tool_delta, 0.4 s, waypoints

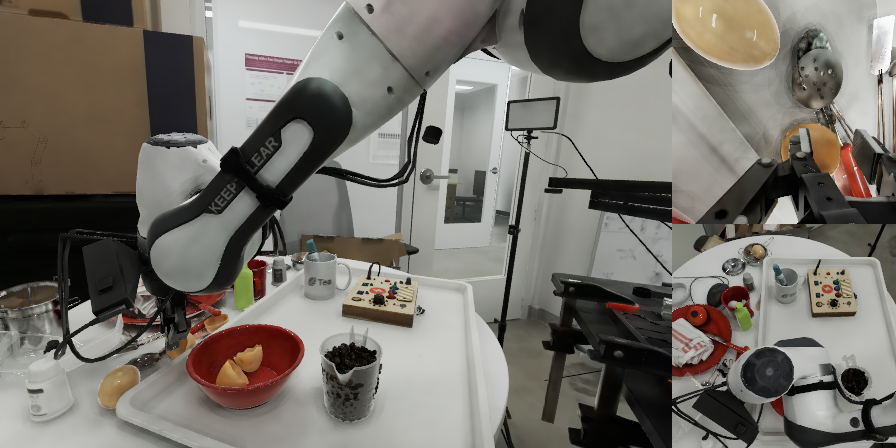R -272 295 500, -25 93 28, -58 -37 72, 32. Camera 336, 0 19 98, 100 -2 0

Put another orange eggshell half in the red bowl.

R496506511500501501501
